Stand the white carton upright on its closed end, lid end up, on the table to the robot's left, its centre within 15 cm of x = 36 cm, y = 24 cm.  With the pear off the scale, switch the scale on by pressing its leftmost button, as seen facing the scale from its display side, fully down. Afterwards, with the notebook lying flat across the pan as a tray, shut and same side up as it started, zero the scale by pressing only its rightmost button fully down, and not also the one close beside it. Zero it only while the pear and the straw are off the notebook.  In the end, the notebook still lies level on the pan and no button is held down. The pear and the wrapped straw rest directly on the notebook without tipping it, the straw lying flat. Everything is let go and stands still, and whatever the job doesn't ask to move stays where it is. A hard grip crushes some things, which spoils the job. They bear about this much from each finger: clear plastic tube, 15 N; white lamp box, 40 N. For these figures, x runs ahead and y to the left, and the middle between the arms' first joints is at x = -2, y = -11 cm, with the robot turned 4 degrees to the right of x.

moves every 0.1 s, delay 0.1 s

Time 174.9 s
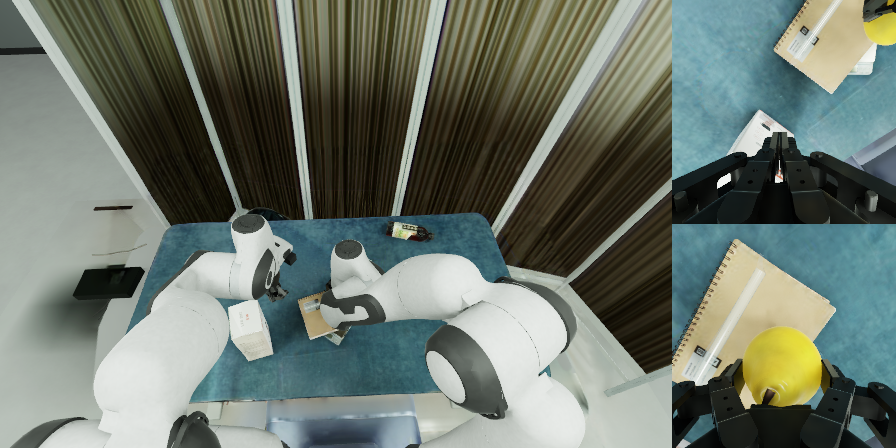C550 R503749361499600501579502438063e554612286 L451716355500600499582500443002e440605247

R485528508
R494523510
R499518511
R499512510
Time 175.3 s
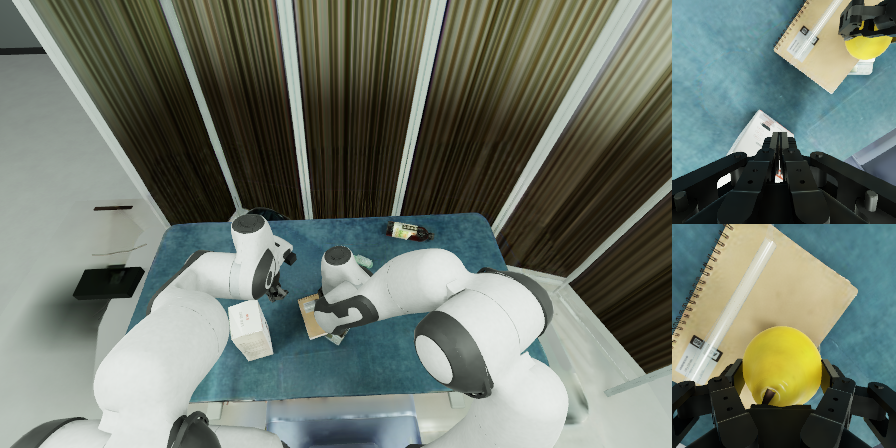C550 R498756360499600499579500438063e552616292 L451716355500600499582500443002e440605247

R497508509
R496505508502501499521
R496504508502501499521
R496503508502501499521
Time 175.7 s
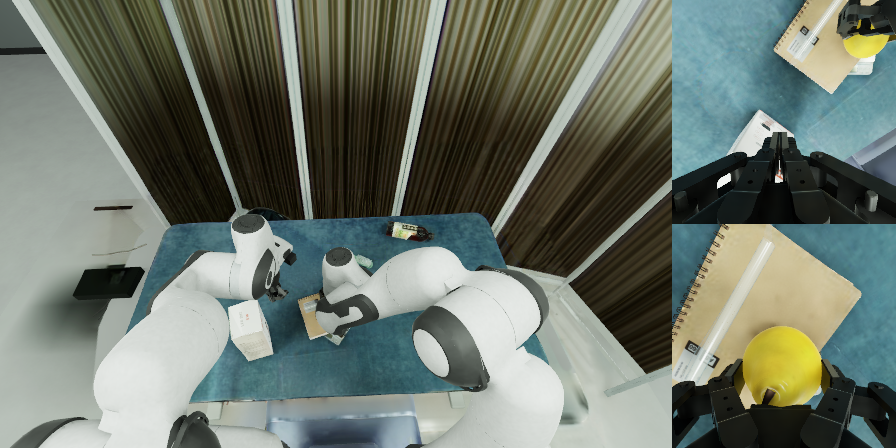C550 R498758360499600499578500438067e552617294 L451716355500600499582500443002e440605247

R497503508501501498513
R497503507
R497504507
R498504505
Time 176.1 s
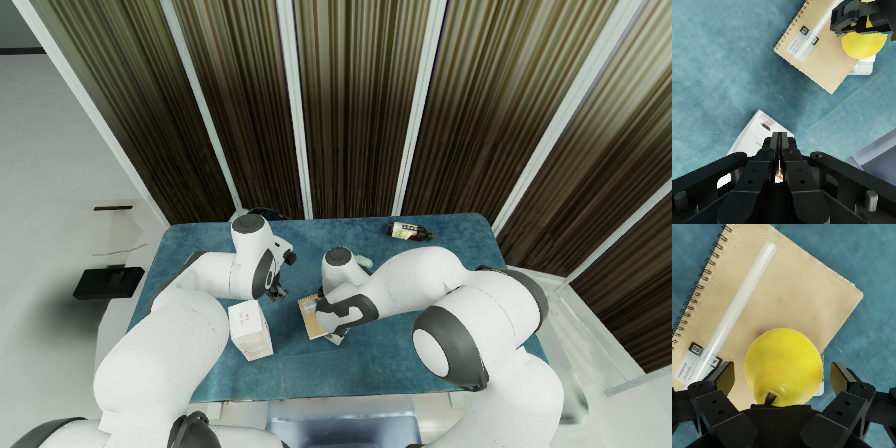C550 R498758361499600500578501437084e551617294 L451716355500600499582500443002e440605247

R499504503
R500502502
hold
hold
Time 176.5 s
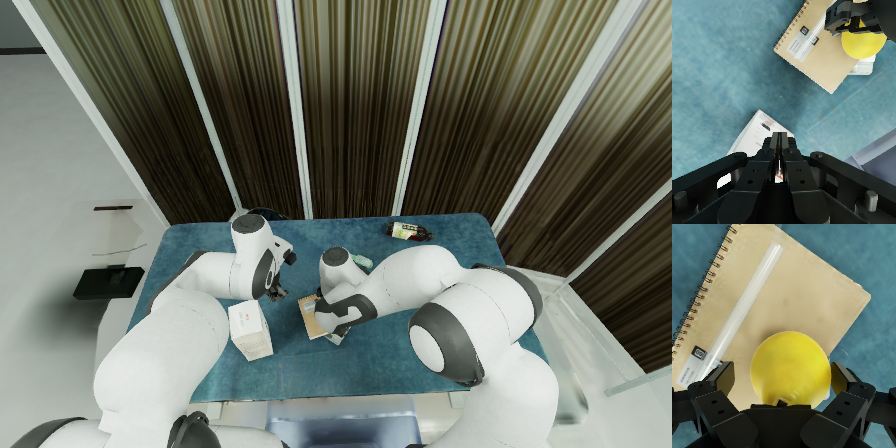C550 R497759362500600500578500437084e551618296 L451716355500600499582500443002e440605247

R501498499
R501498499
R501498499
R501492499
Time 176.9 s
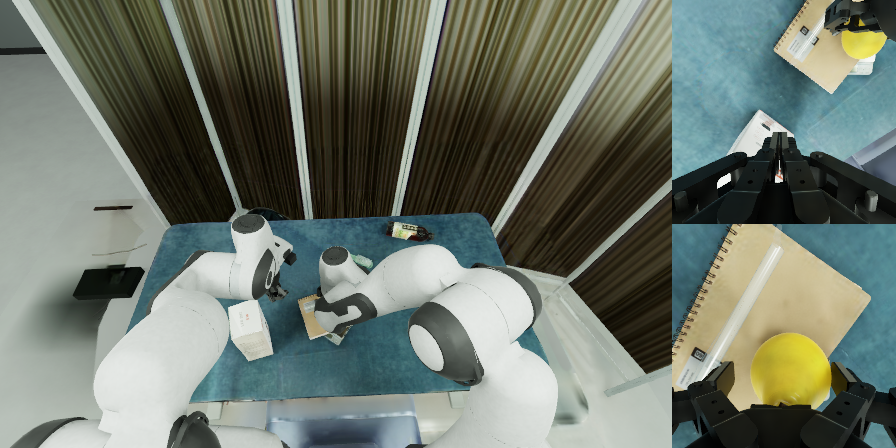C550 R497759363500600500578500437084e551618296 L451716355500600499582500443002e440605247

R501485499
R500467499
R500450498
R500435496
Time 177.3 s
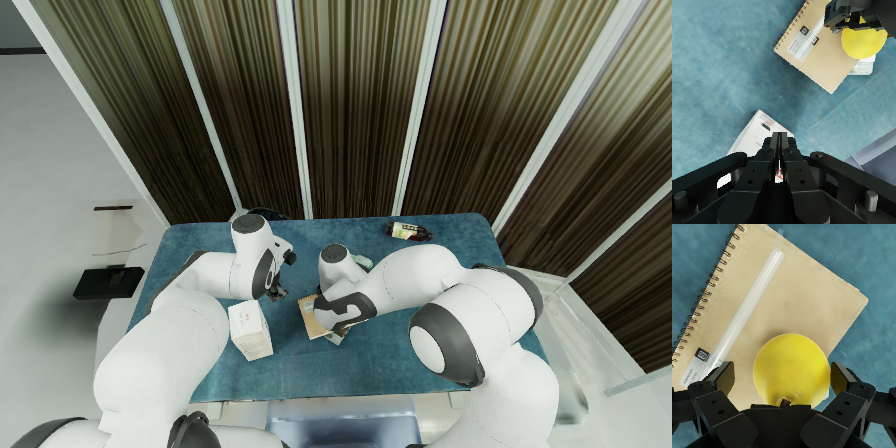C550 R497756363501600500578499437084e551617294 L451716355500600499582500443002e440605247

R502426495
R505443494
R506465494
R506486493500498502500
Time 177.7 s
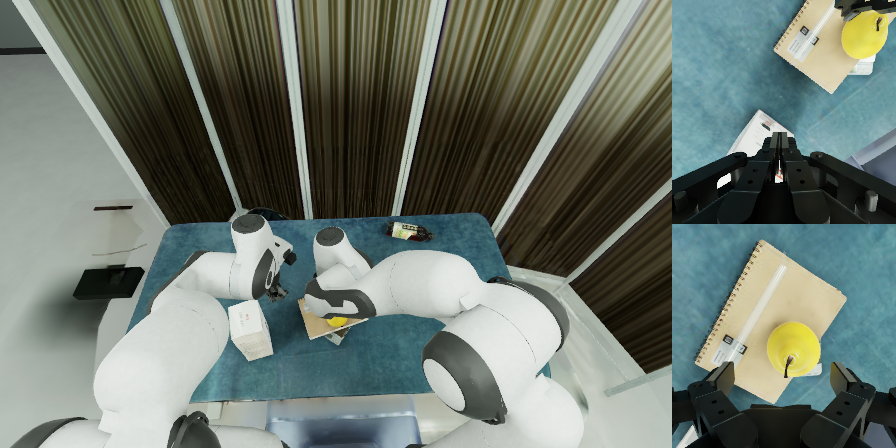C550 R496738364502600501577499436084e552612283 L451716355500600499582500443002e440605247

R505500492499498503500
R504504492498498503500
R504504492498499503500
R503502495
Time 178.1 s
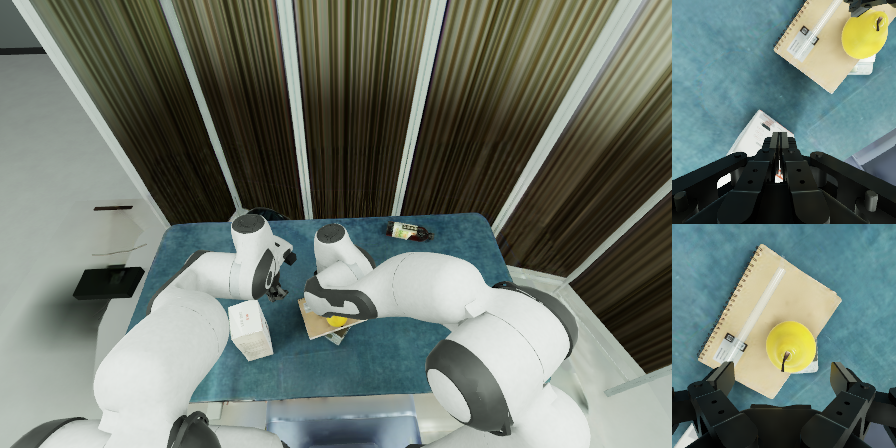C550 R497736363502600500577499437084e553610281 L451716355500600499582500443002e440605247

R502500497
R500498499
R499497499
R500497499
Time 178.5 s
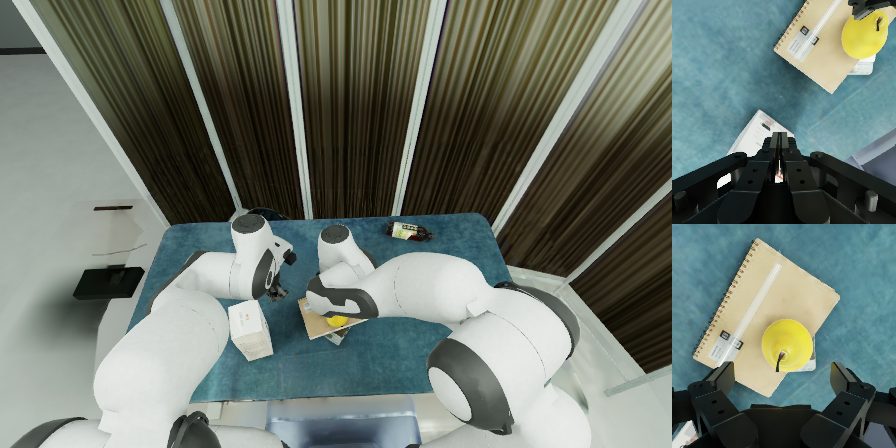C550 R497737363500600499578499437084e553610281 L451716355500600499582500443002e440605247

R500497499
R501498500
hold
hold
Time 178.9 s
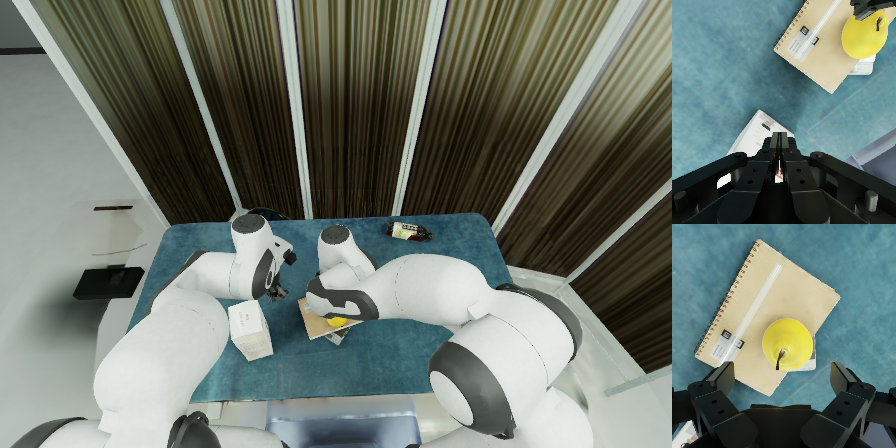C550 R497736362500600500578500437084e553610280 L451716355500600499582500443002e440605247

hold
hold
L500500500501500500540
L500500500500500500540
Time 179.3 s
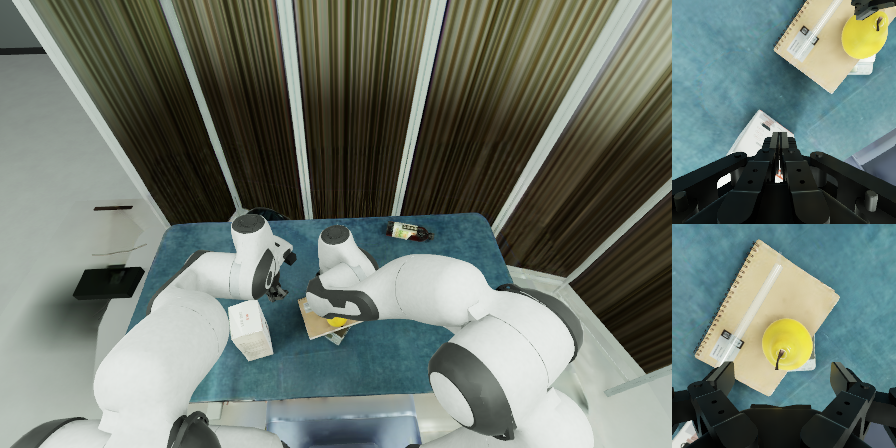C550 R498736362500600500578500437084e553610279 L451716355500600499582500443002e440605247

L501500500500500500540
L501500500501500500540
L501500500500500500540
L500500500500500500540
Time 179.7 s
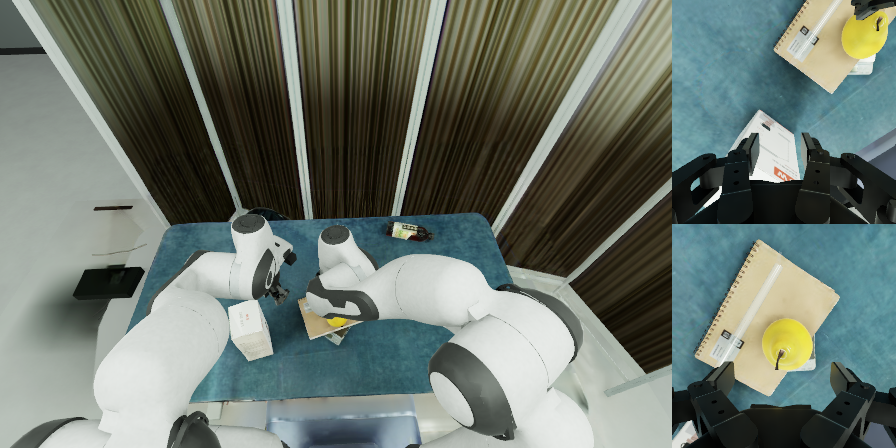C550 R498736362500600500578500437084e553610279 L451716355500600499582500443044e440605247

L500500500500500500536
L500500500500500500524
L500500500500500500512
hold
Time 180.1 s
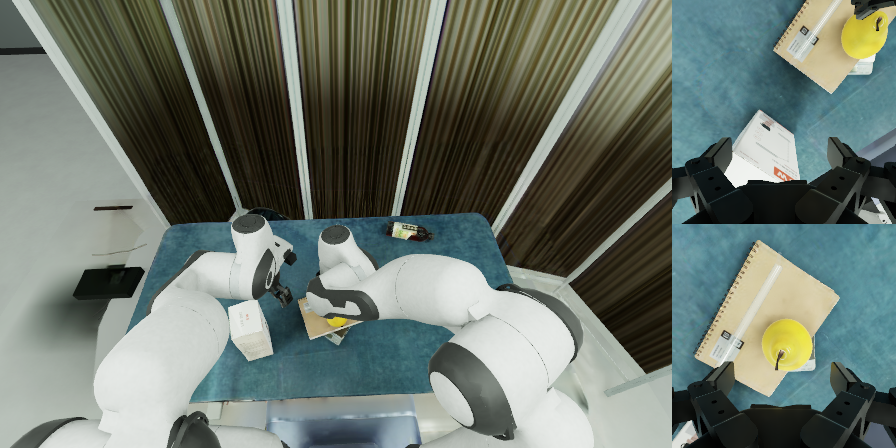C550 R498736362500600500578500437084e553610279 L451716355500600499582500443085e440605247

hold
hold
hold
hold
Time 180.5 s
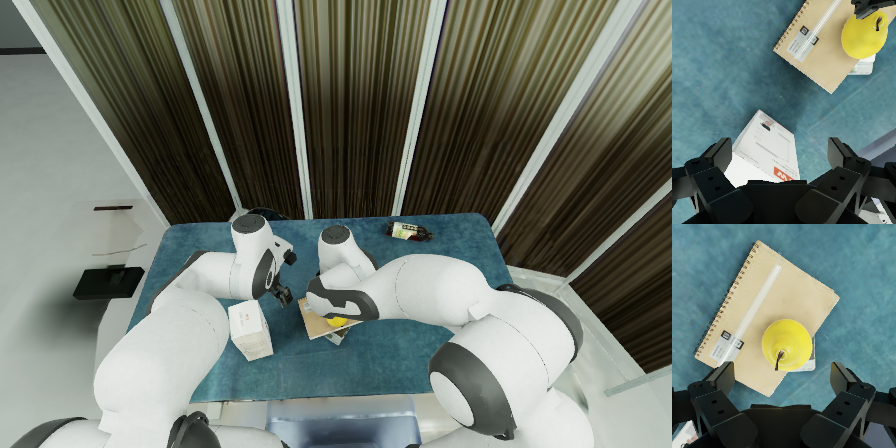C550 R498736362500600500578500437084e553610279 L451716355500600499582500443085e440605247

hold
hold
hold
hold
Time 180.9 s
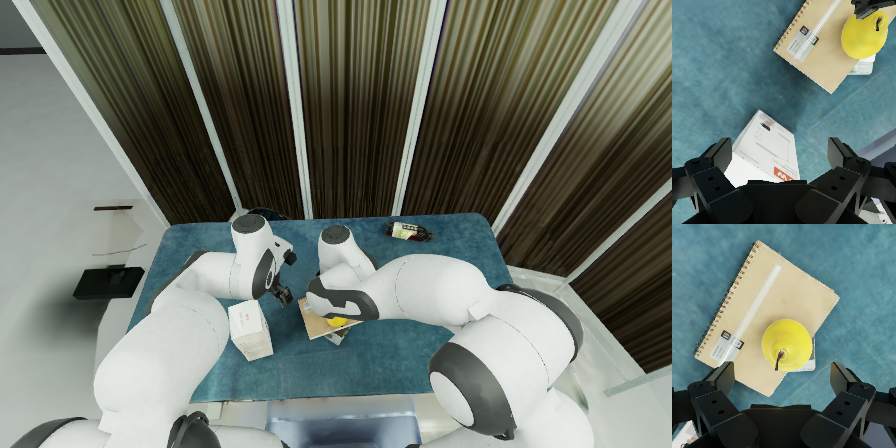C550 R498736362500600500578500437084e553610279 L451716355500600499582500443085e440605247

hold
hold
hold
hold
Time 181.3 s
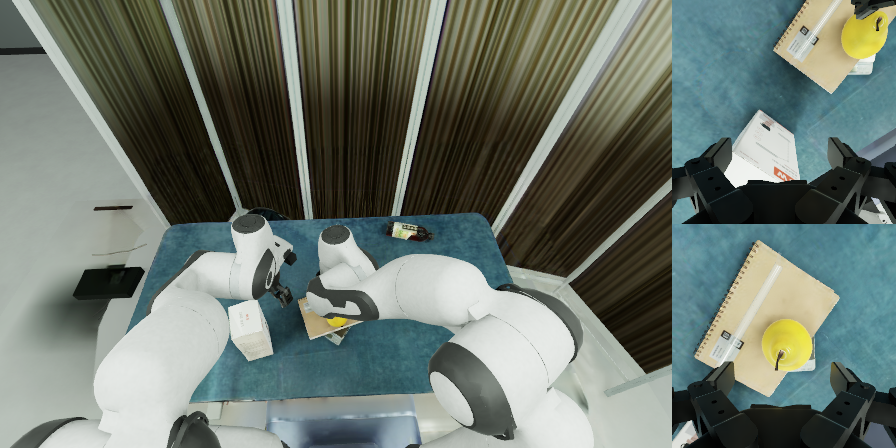C550 R498736362500600500578500437084e553610279 L451716355500600499582500443085e440605247

done
